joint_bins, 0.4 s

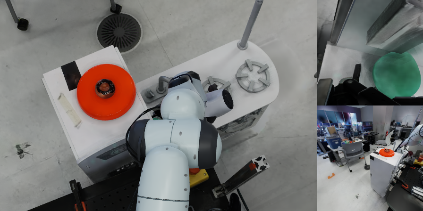R joints -25 79 -10 -82 66 122 -15, 494 -179 -320, 16 66 -73, 90 20 38, 88. Camera 64 -32 1308, 30 -11 -95, -34 -94 0

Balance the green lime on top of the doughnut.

128 129 129 128 128 128 127 234
